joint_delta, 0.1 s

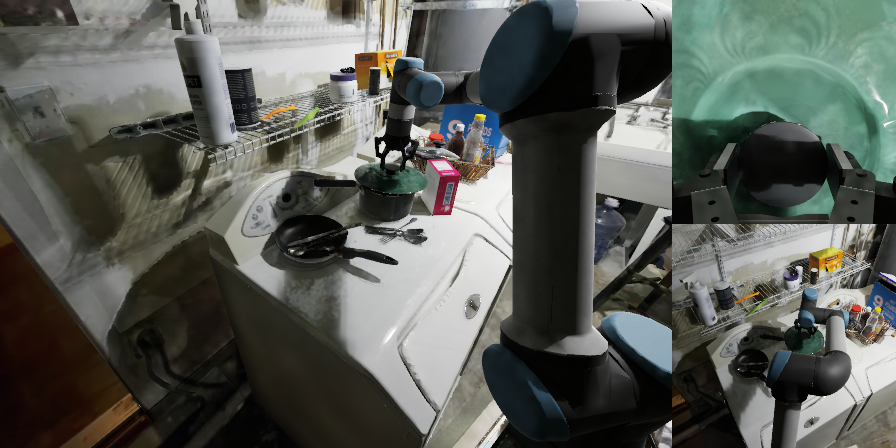R joints -208 -61 76 -106 -89 13, 672 -202 154, 2 2 -100, -67 -75 -3, 50. Camera 84 481 537, 65 -50 -57, -61 -79 1

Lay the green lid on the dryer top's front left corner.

R500491479525500500460
